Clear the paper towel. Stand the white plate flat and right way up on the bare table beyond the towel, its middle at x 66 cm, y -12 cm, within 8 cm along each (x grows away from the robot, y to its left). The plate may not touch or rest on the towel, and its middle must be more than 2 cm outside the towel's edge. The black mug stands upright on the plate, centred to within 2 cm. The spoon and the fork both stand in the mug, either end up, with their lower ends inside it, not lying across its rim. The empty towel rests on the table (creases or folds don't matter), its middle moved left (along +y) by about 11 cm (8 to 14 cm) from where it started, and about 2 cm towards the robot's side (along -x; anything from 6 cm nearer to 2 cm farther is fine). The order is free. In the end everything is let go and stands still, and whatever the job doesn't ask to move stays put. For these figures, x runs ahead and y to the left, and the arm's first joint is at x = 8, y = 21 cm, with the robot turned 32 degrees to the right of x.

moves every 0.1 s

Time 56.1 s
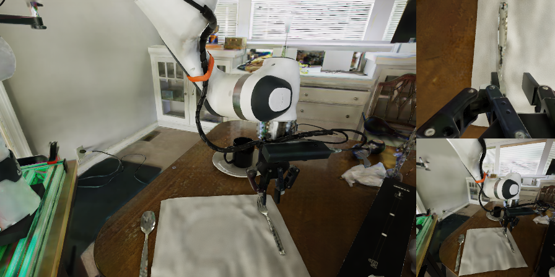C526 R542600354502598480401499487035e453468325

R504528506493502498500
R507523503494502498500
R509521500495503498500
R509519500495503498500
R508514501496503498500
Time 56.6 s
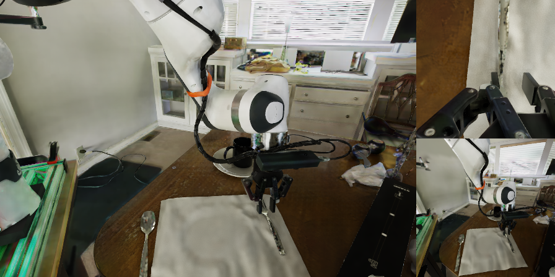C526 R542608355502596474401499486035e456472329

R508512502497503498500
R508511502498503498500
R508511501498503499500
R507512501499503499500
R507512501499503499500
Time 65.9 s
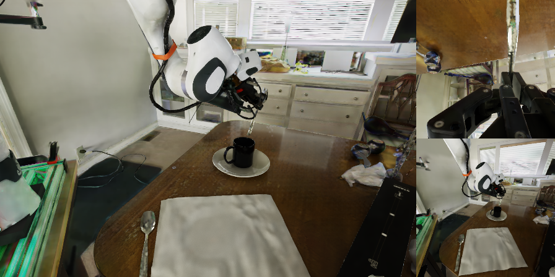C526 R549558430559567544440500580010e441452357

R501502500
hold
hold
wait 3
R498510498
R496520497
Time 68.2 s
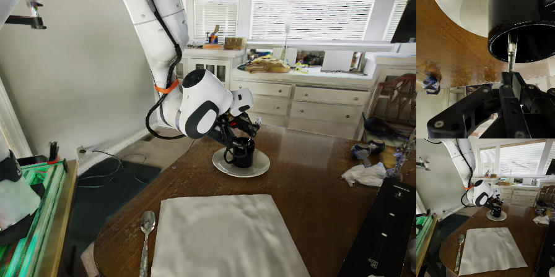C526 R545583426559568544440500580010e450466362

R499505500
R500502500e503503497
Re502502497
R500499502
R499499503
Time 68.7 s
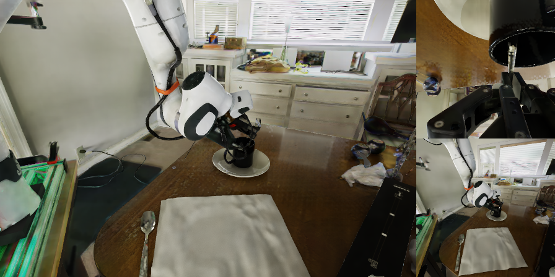C526 R545585426559568544440501580010e451467362

hold
hold
hold
R500500499501501500532
R499500500500500500532
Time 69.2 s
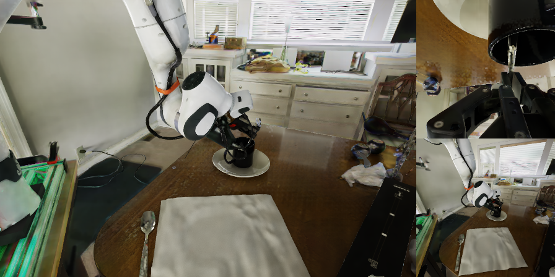C526 R545584426559567544440500580016e451467362

R499500500500500500531
R499501500500500500521
R499501500500500500512
hold
hold
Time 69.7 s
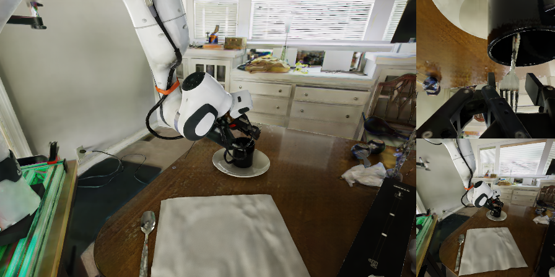C526 R545584426559567544440500580042e451467361

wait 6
R493490494
R487481489499499500500
R476477479497497502500
R467474470494495503500
R467475470493494503500
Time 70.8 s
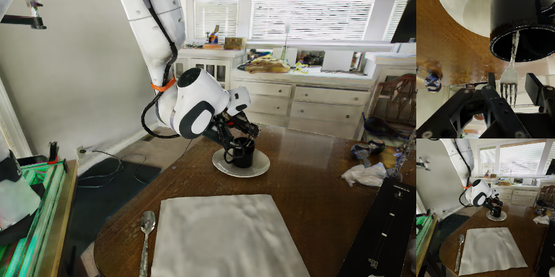C526 R542580423559567545439501579042e449463359

R462483465491491505500
R458491462489489506500
R456496459488488507500
R456499456486488507500
R455500456486487507500
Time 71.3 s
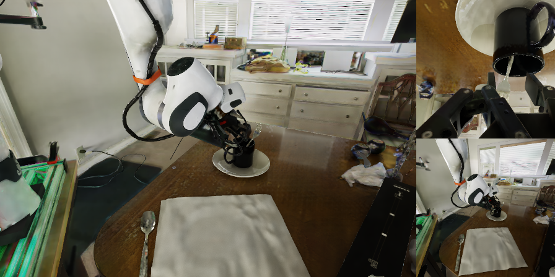C526 R531579411550574544429506571042e444454349

R455501457485487507500e475471462
R465499467488490505500
R466499466488490505500
R464500465488489505500
R460502460486488505500
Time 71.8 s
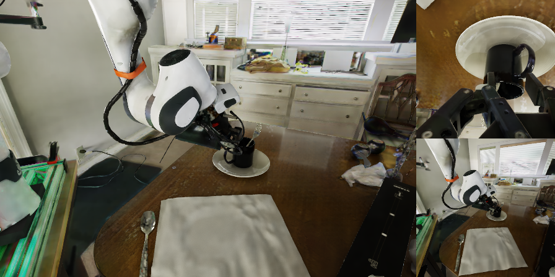C526 R520581400540582541420509559042e440449337

R469500465488491504500
R469501463488491504500
R466501462487490504500
R463503457485488504500
R471502463488491503500
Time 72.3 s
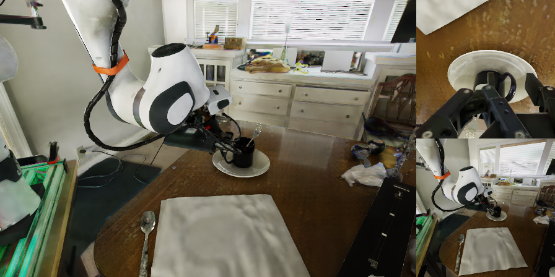C526 R510583389531588536413511548042e434446325

R470502462487491503500e475488473
R467503461486490504500
R464505457485488504500
R472504464488491503500
R471505462488490503500
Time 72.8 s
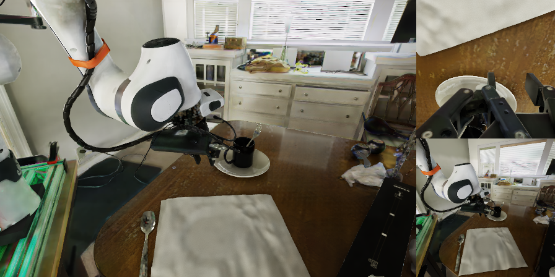C526 R500584378522593528407512535042e427443314

R469506461487489503500
R465506457485488504500e472484499
R472505464488492503500e477485504
R471505462487492503500
R469505459485491503500
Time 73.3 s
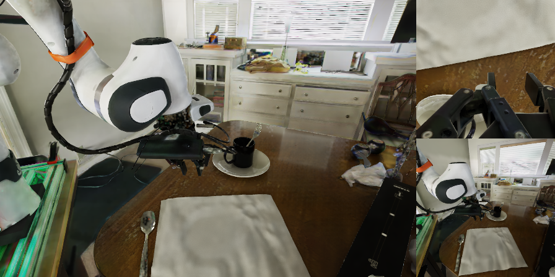C526 R491586369515596522403511522042e420441310

R465506454484489504500
R473504461486492503500
R472505459486492503500
R470505457485491504500
R466506453484490504500
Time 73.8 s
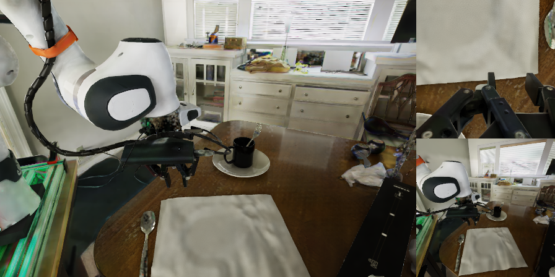C526 R481588358509599512401508507042e414438311

R473504460486493503500
R472505460486492503500
R473505460486492503500
R474505460486492503500
R476504462487493503500
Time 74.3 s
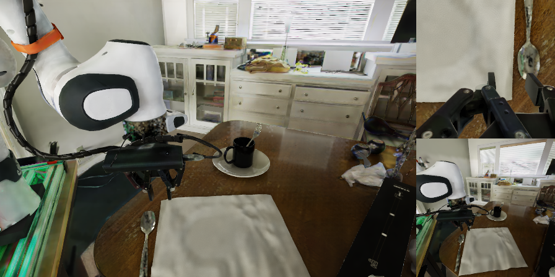C526 R472590348504600502400505497042e409435315

R482503469488494502500
R485502472489495501500
R487502475490495501500
R488501475491496501500e493494514
R488501476491496501500
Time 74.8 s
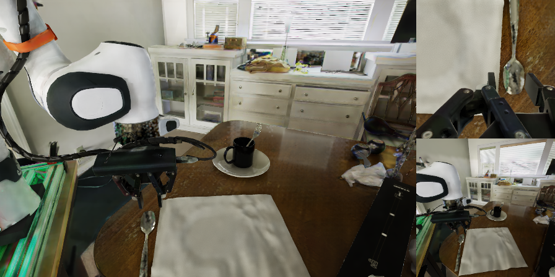C526 R468591344502600497400502491042e408433318

R489501477492497501500
R490502478492497501500
R490502478492496500500
R491501480492497500500
R493501481493498500500
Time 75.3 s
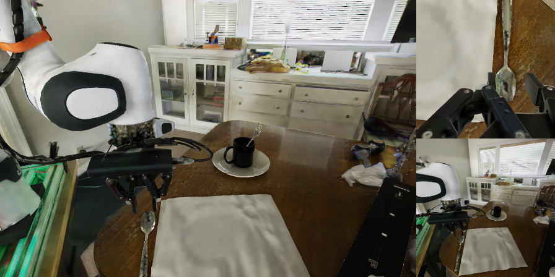C526 R465592341501600493401501488042e407432319

R495500483494499500500e496497507
R497500485495499500500e497498505
R497500486495499500500
R497500487495499500500
R498500489496500499500
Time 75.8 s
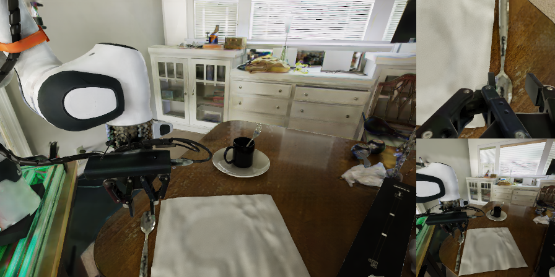C526 R464592338501600490401500486042e406432320

R499499493497500499500
R499499496
hold
hold
hold
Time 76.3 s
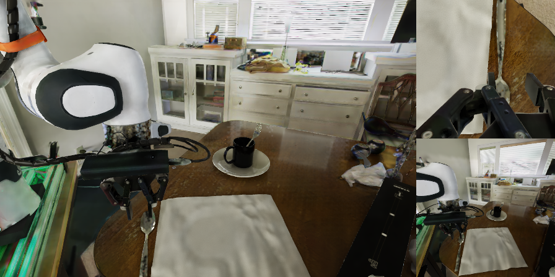C526 R464592336501599487401500486042e406431322

R501500502
R501500502
R501500502
R501500502
R501500502
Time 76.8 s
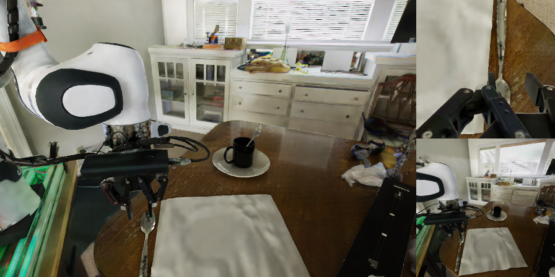C526 R464592336502599487401500486042e406431322

hold
hold
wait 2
R499509502498500500500
R499518503495500500500
R500530505491500499500
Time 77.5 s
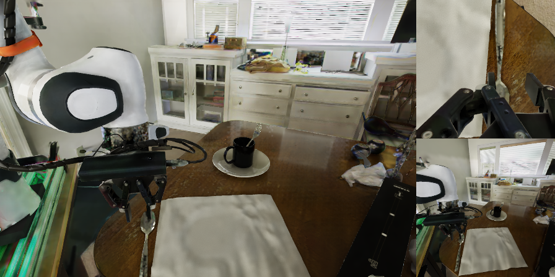C526 R463594336503599484401501485042e409433321

R503537507489500499500
R505532507492501500500
R507533507494502500500
R507531504495502501500
R506529502496501501500
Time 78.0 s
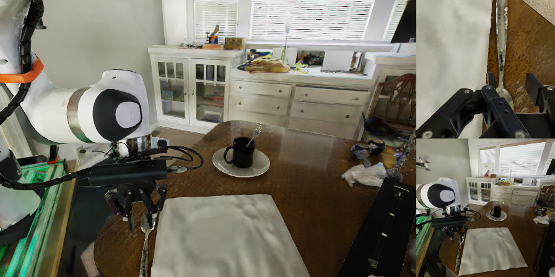C526 R462603338505597475401501485042e420440313

R505527502496501501500
R504521501497501501500
R504518501
R504516500
R504515499
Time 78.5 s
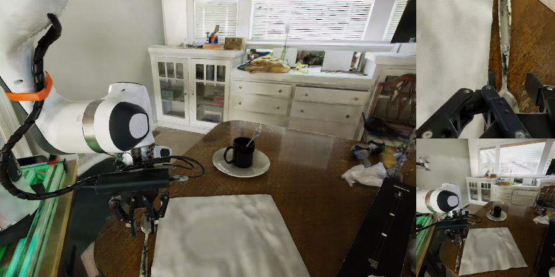C526 R463609338504596473401500486042e426446308

R503515499
R503516499
R503514499
R503511499e513511499
R503509499e511508501
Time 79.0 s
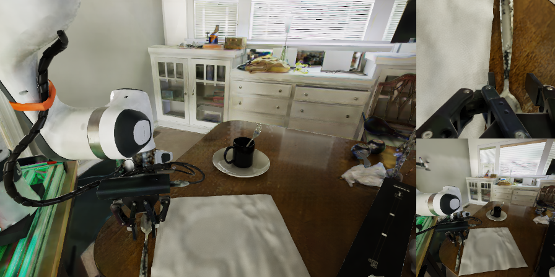C526 R463612338504596474401500486042e429450306

R503506498497500500500
R503505499
R503504498
R502504498
R501503499
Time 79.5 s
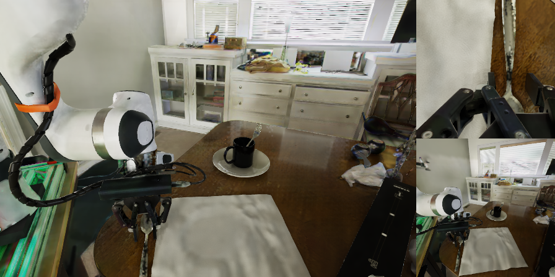C526 R463613338504596472401500486042e431450307

R500502499
R500501500
hold
hold
R500500500500500500460
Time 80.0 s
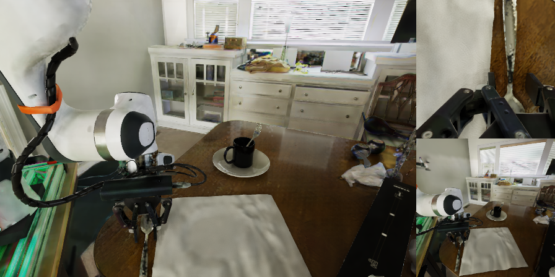C526 R463614338504596471401500486041e432451306

R500500500500500500460
R500500500500500500461
R500500500500500500471
R500500500500500500480
R500500500500500500490
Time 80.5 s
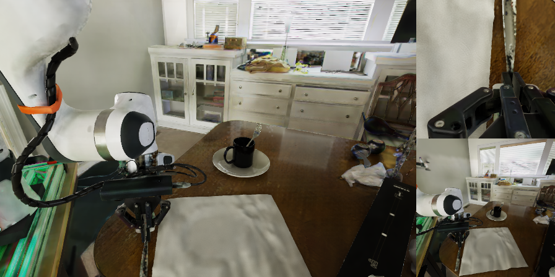C526 R463614338504596471401500486009e432451306

R500500500500500500491
R500499500500500500491
hold
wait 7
R501492501
R501484501
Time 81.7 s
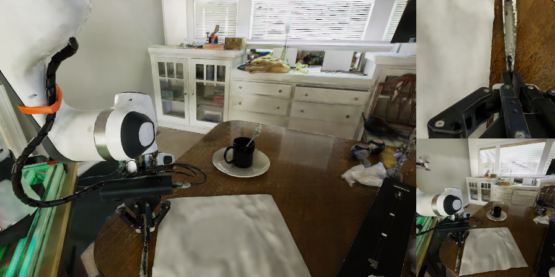C526 R464614338504596471401500486009e431450307

R506474508503501499491
R511464513505503499491
R518458522508505498491
R523456529510506497491
R524460531511506497491
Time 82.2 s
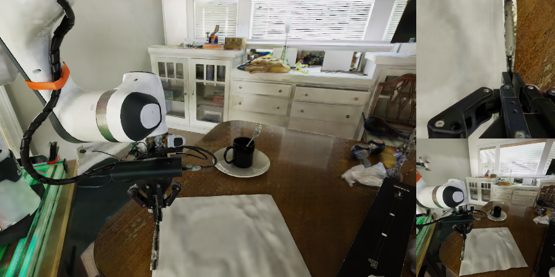C526 R471603348505598481400504494009e426445310

R523465530511506497491
R521470527510506497491e483482519
R523472527511506497491e486486515
R526473528511506497491
R527473528511505497491
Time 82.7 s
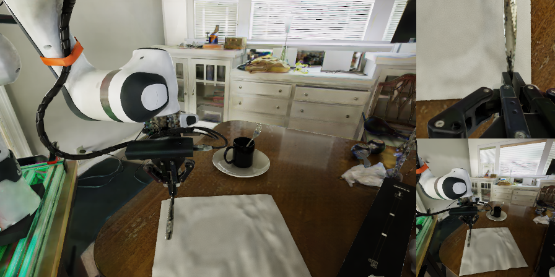C526 R479595359507600493400507503009e422440315

R528473529511506497491
R529473530511506497491
R528475530511506497491
R529475532512506497491
R529475534514506497491
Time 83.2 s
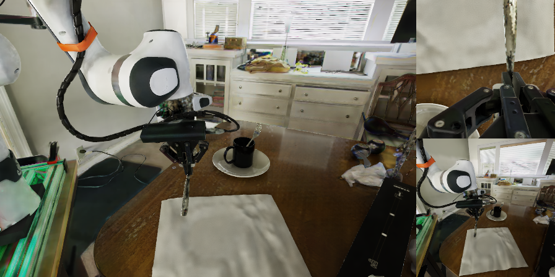C526 R490585371512599505402511513009e421440315

R528476534514506497491
R529476535515507497491e505506491
R529475536515508498491
R529476535514508498491
R530475537514508498491
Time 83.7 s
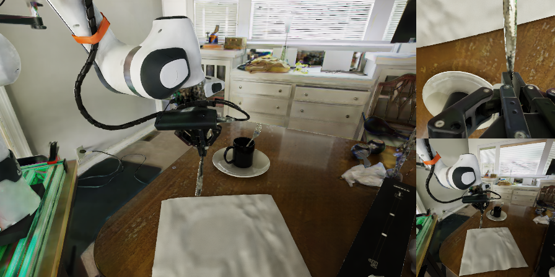C526 R500577383517597518403513523009e422441313

R530475539514508498491
R530475539514508498491
R530474539514508498491
R531474539514508497491
R531475537514508498491
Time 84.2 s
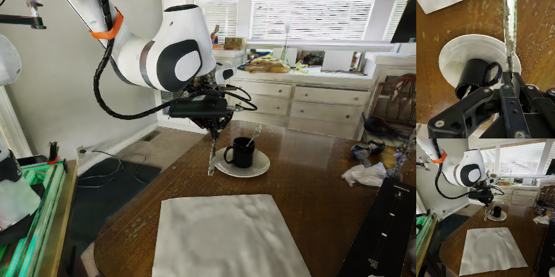C526 R509568396523592531406512533009e426444313

R532477537514509498491
R533479536514509498491e518509509
R533481535513509498491
R534484536513509498491
R536485537513509497491
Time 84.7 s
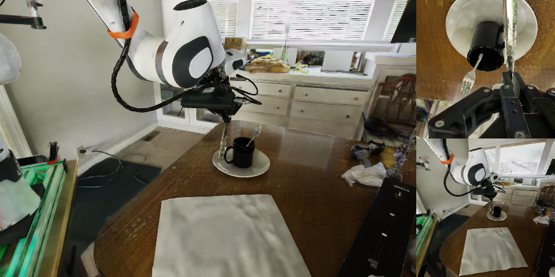C526 R519561409530586542410510543009e432447316

R536487535513508497491
R536490536513508497491
R538491536513509498491
R537492536513509498491
R537493535513509498491
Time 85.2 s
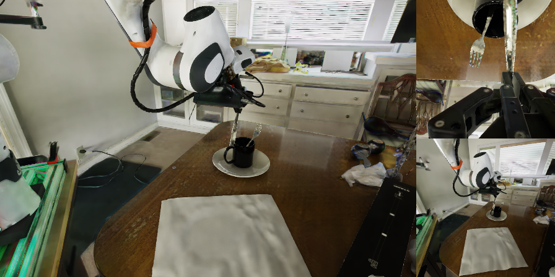C526 R530558423537578551415506552009e440451324

R535493532512508497491
R532494527510507498491
R528495522508506498491
R523496514506505499491
R521497510505505499491
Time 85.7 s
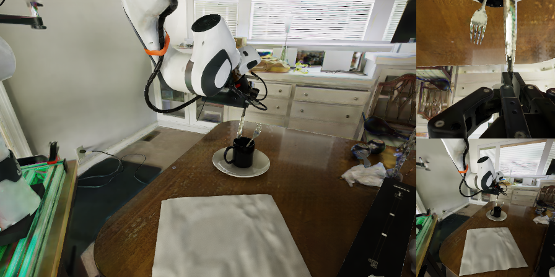C526 R537556433541572556418502557009e445455332

R519497508505505499491
R518497507505504498491
R516497507505504499491
R515498506504504499491
R515498506504504499491
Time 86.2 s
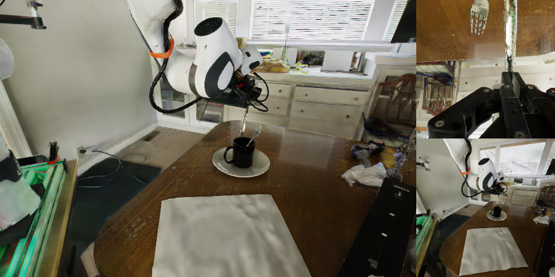C526 R541555436544569557420501560009e447456335

R515498506504503499491
R513498504503503499491
R512499502503503499491
R511500499502503499491
R509500498
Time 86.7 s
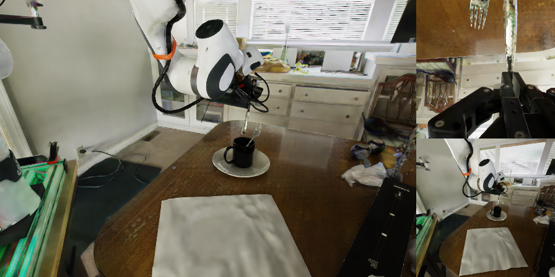C526 R542555438545568558420500561009e448457337

R508499498
R508499497
R507499498
R504500499
R502500500
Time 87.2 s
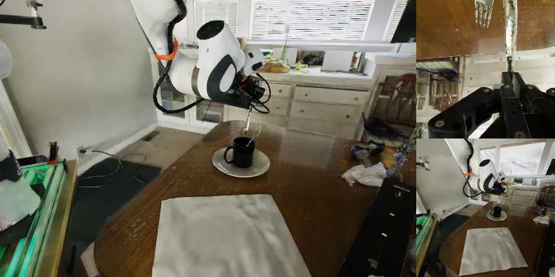C526 R544555437546567558422500563009e448457338

hold
hold
R498511498
R497521496
R494534494
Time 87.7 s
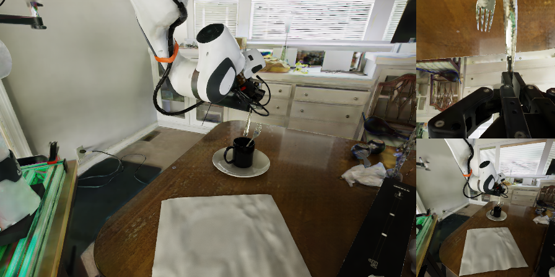C526 R544558436547567558422500563009e449458339

R491543494
R491537495
R490534496
R491529496
R493525495
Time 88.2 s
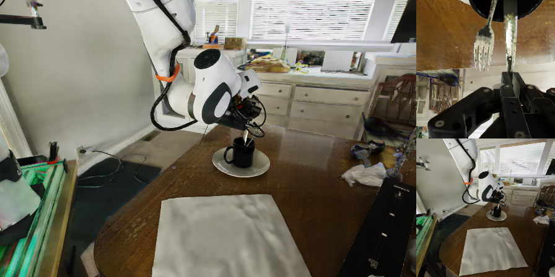C526 R542571435547567558422500563009e452464343

R493522496
R494516497
R495513497
R495511498
R495510498
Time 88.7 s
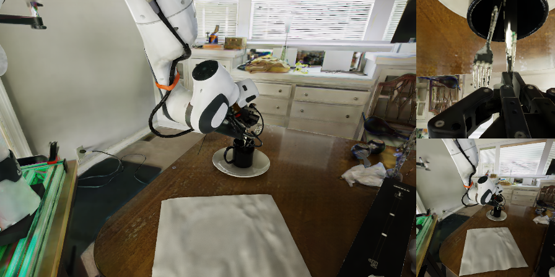C526 R541577434547567558422500563009e454467344

R495510498
R495511499
R495511499
R496509499e504506496
R497506499e503504495
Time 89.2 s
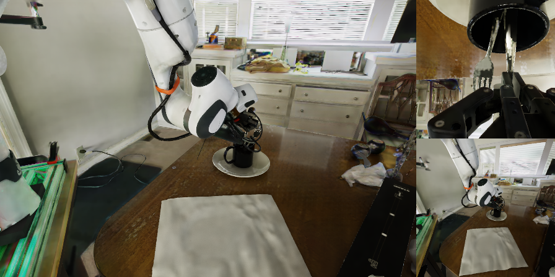C526 R541581433547567557422501563009e455469345

R496503500
R495500501
R495499501
R495499501
R495499500
